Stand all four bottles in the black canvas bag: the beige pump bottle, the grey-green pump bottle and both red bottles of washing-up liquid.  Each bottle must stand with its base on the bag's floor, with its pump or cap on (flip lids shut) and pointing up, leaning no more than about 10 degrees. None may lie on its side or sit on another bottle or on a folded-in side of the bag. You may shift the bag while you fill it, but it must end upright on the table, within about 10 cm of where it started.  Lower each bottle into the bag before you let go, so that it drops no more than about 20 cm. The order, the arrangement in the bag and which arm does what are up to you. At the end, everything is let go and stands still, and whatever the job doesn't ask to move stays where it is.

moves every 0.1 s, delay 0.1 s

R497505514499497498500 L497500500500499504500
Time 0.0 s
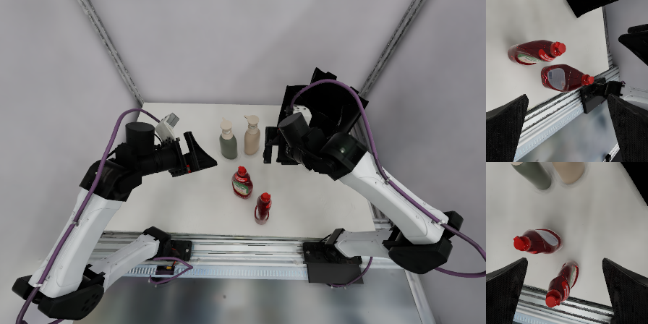C559 R529643346478568570597520512087 L475638334565552555571432480086

R493510527499493495500 L495501501499498508500
R492510531499492494500 L494500501500497509500
R488507539501489496500 L491496502502497512500
R484498543504485499500 L486497502503497514500
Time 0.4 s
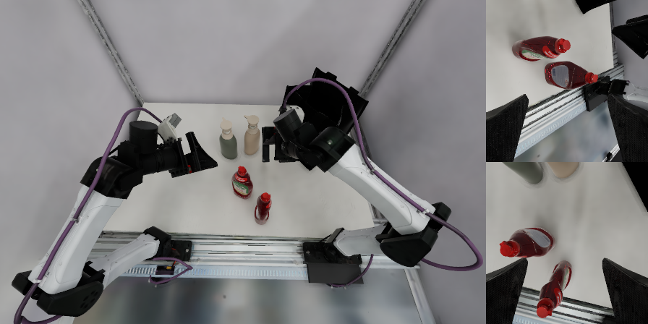C559 R528652352481575563598512515087 L475640333561558554575437483086

R482493549506483501500 L483496502504497515500
R483490542506485502500 L485497503503498513500
R482492541506484501494 L483499502504499514500
R482493542506483501494 L481499502505500515500
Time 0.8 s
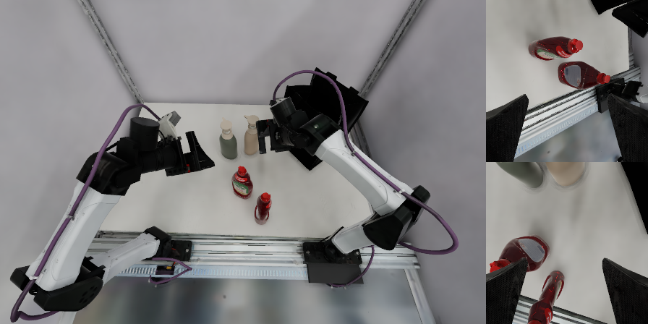C559 R525655363475577559596510527086 L471639334553564556582446484086

R482494549507482501495 L478498502507501516500
R485494543507485501500 L482497502507502513500
R485496543507484500500 L480497503507502513500
R484494543507483500500 L478497503508502514500
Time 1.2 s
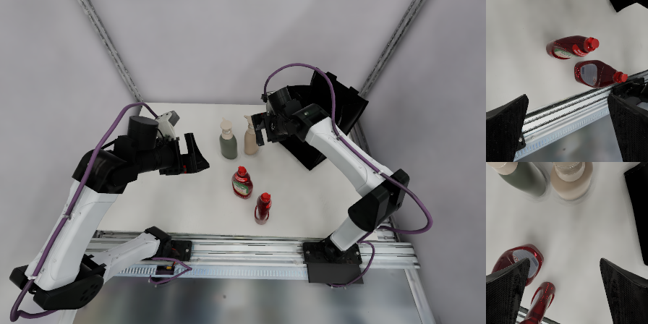C559 R523660373470578555592508538081 L467640333546567558588457480086

R482493550508481500500 L475496504509502515500
R486494542507485500500 L478495504509501512500
R488497537507486499500 L477495504510500512500
R490495532507488498500 L477493503511500512500
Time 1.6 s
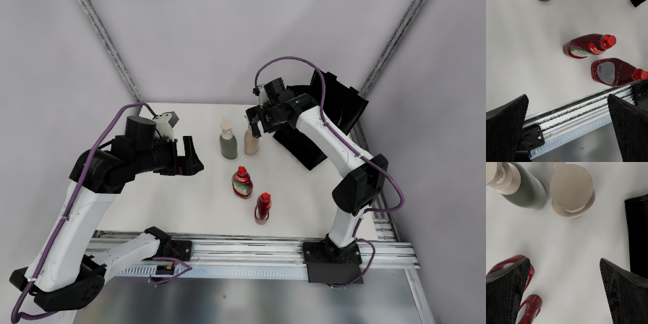C559 R519663385465578551586505551081 L462640334540569560592468476086

R491491532508489499500 L476493503511500512500
R493493529506491498500 L477495504509499511500
R497495520504493499500 L482496504507499509500
R499493513503495499500 L482498504507498510500
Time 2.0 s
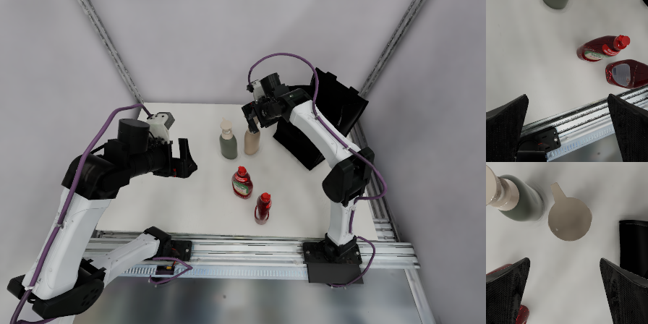C559 R516663393463577552582501558081 L457639335535567565594478473086

R501492506503497500500 L483498503507497510500
R501489505503498501500 L482498503507496510500
R501489505503498502500 L483499503507495510500
R501489505503499502500 L485500503506496510500
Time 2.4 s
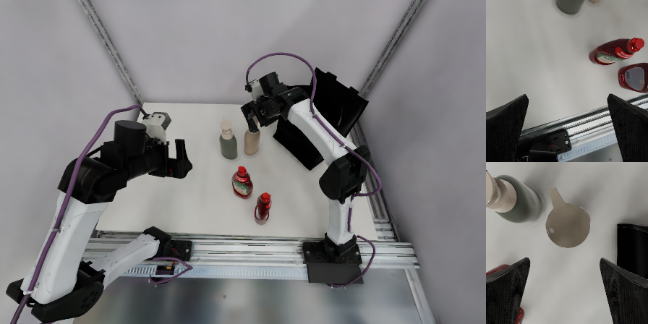C559 R516664393462577551581500559081 L453639335528566570596486475086

R501490505503499502500 L486501503506494511500
R500492504503499501500 L485499504507492512500
R499494502 L486499503506492510500
R498496501 L487499504505493507500
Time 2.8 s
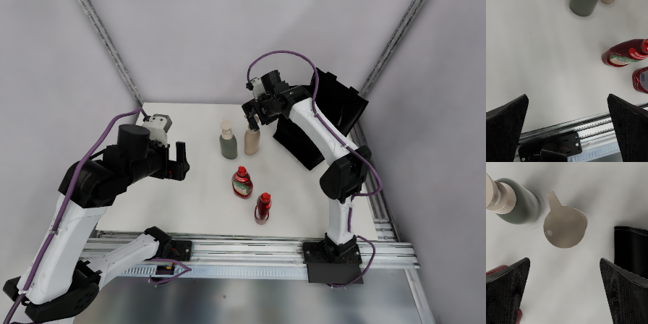C559 R516662394461576552580500560081 L451639335521565574597497476086

R499496501 L489499503503493504500
R499497501 L492500502502495502500
R499497501 L494499502501496501500
R499497501 L495499502501497501500
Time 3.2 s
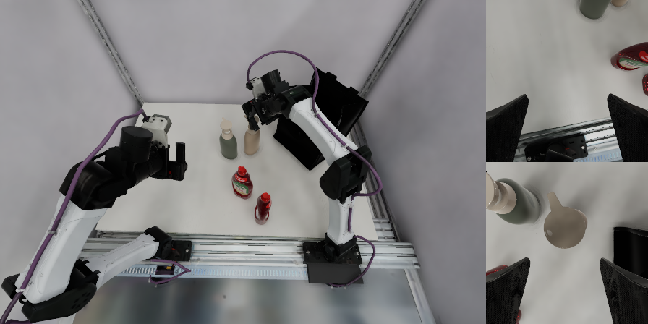C559 R516662394461576552580500560081 L450639336516564575598500479086

R499497501 L496499501
R499497501 L498500501
R499497501
R499497501
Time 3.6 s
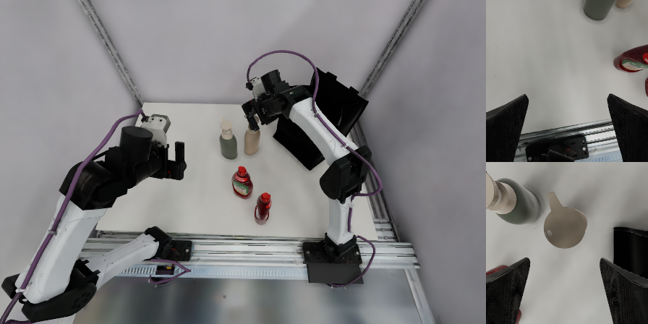C559 R516662395461576552580500560081 L449639336514563576598501481086

R499497501
R499498500
hold
hold
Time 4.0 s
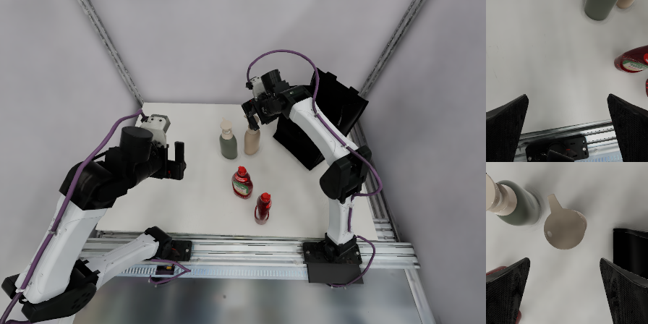C559 R516662395461576552580499560081 L448639336514563576598501481086

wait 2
R497511503497500498500
R493523507494500497500
R490536512492500495500
R489556512487501491500
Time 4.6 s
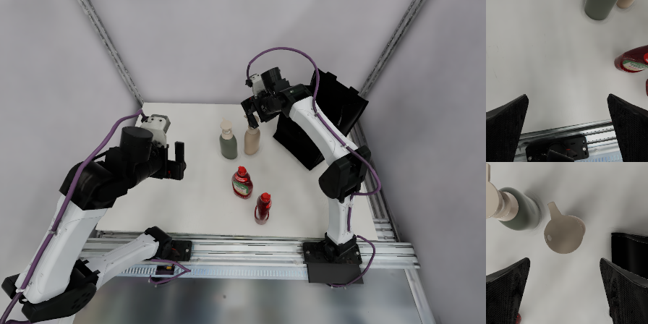C559 R514660398460573555580499560081 L448639336514563576598501481086

R495558505486501491500
R498555500486501490500
R499547496488501491500
R498539498491501493500
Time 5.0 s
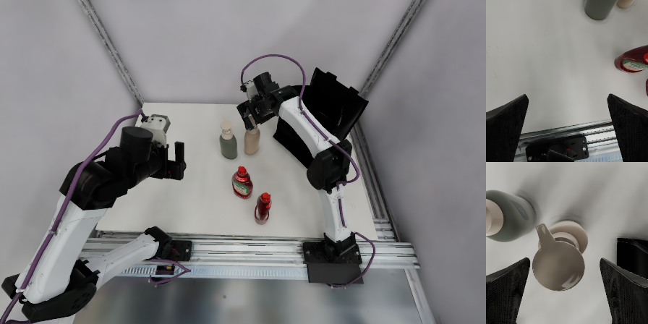C559 R512673402464580547580501560081 L448639336514563576598501481086

R498540497491501493500
R501536494491501493491
R502529494493501494491
R502521493494501495493
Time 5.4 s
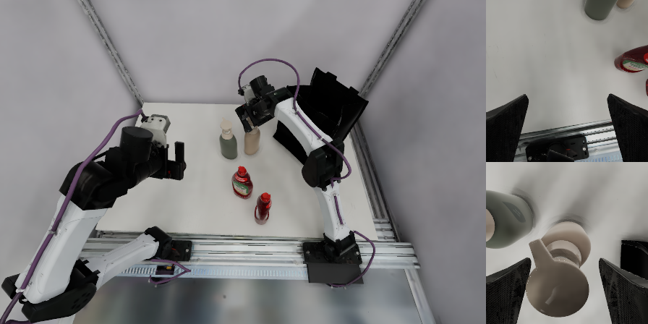C559 R511679403465582545580501560073 L448639336514563576598501481086

R502517493495501495500
R502517493495501495500
R502517493495501495500
R502517494495500496494
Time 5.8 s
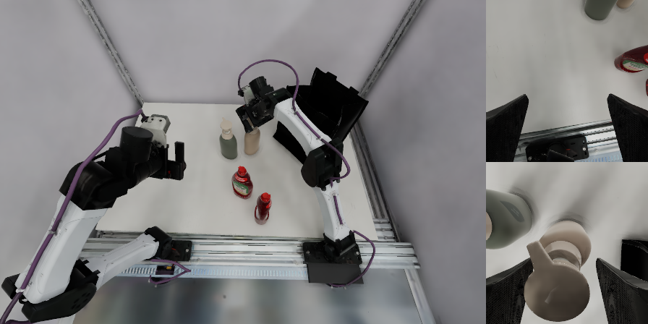C559 R511679403467583544580500560072 L448639336514563576598501481086

R502514495496500497494
R503508497497501498495
R502502499
hold
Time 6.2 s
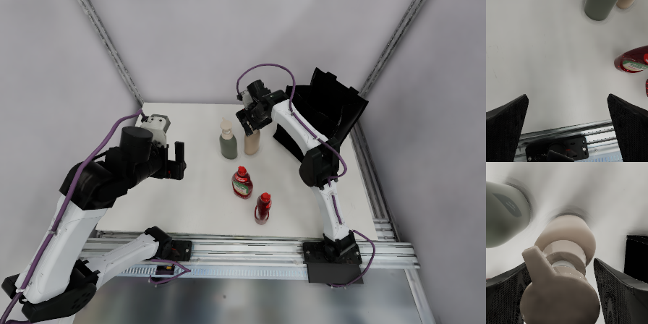C559 R512683401469586541580500560066 L449639336514563576598501481086

hold
R499499501500500501494
R499499501500500501494
R499500501500500501495
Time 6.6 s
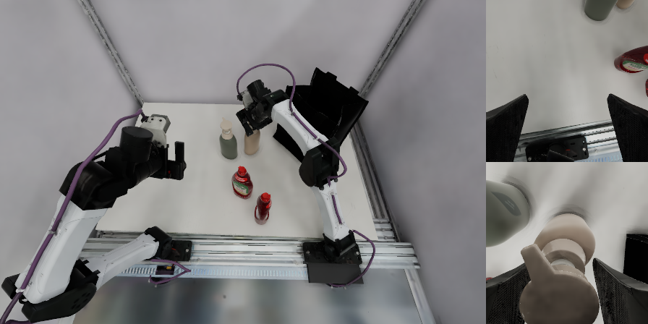C559 R512683401469586541580500560061 L449639336514563576598501481086

hold
hold
hold
R500500500500500500460
R500500500500500500460
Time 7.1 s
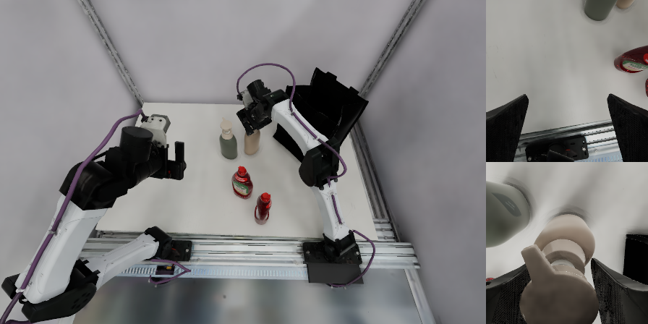C559 R511683401469586541580500560053 L449639336514563576598501481086

R501501500500500500460
R501503501500500500460
R501503500500500500460
R500503500500500500460
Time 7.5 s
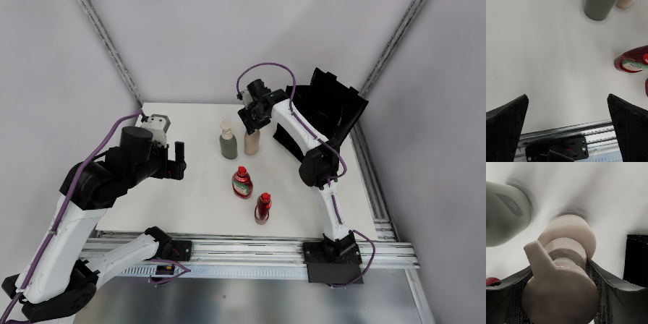C559 R511682401469586541580500560048 L449639336514563576598501481086

R497485505505500503490
R495467510510500506490
R496447509514499508490
R498427508518499511490
R497428508518499510490
R496429508518499510490
R506418501517498510490
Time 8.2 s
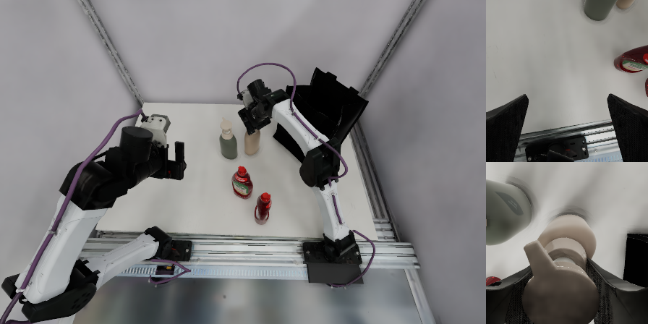C559 R512681401468585541580500560048 L449639336514563576598501481086

R506420501517498510490
R505422501517498510490
R503428503516498510490
R511424496515497509490
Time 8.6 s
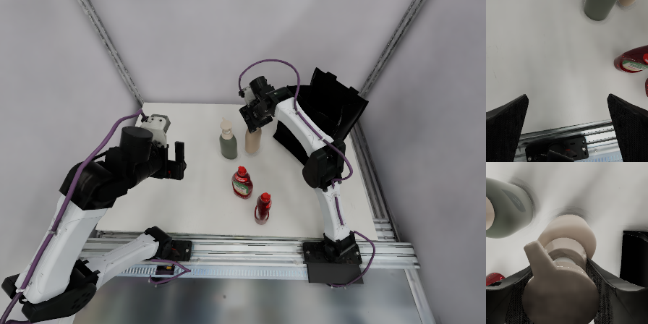C559 R513676400467584544580500560048 L449639336514563576598501481086

R510430497514497509490
R509433497513497508490
R505434500514497509490
R500438503515497509490
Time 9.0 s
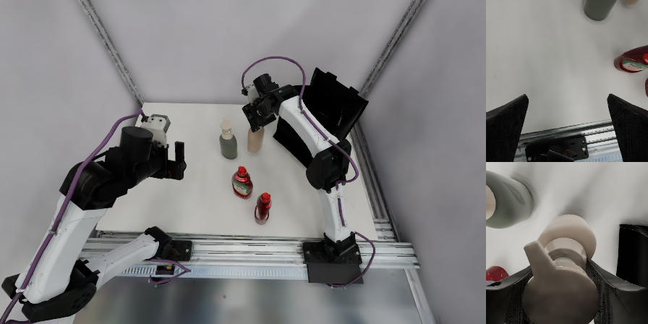C559 R516673398468584543580501560048 L449639336514563576598501481086

R498440504515497509490
R498440504515497509490
R499442504515497508490
R499448505513498508490
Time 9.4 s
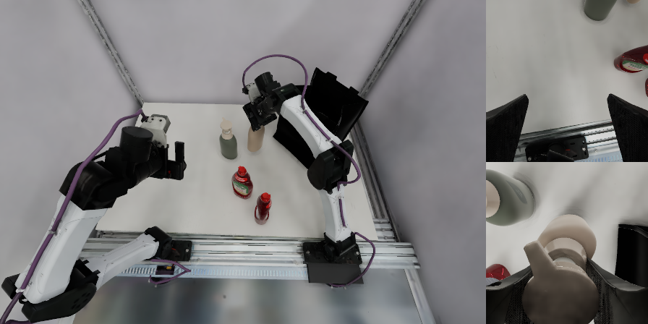C559 R516669397465582544579501561048 L449639336514563576598501481086

R498459506511499506490
R497473507508500505490
R496488506505500503490
R496500504
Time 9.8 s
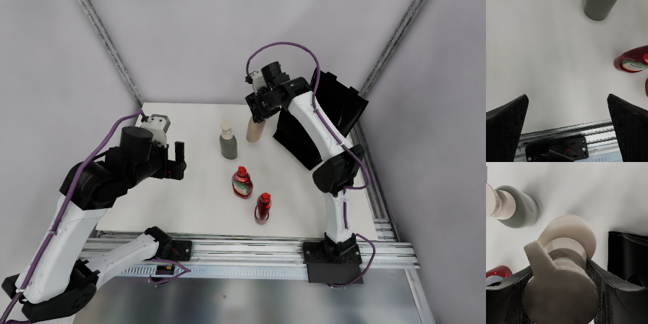C559 R516657398460575552579499562048 L449639336514563576598501481086

R498505502
R499506501
R499506501
R499506501
R499506501
